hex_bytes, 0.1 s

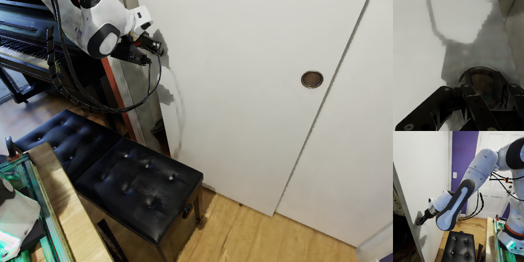R -182 380 862, 30 72 62, -88 -5 47, 32. Camera 548, -4 70 72, 100 5 0

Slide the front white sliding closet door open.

80C88A8227E280182FA14
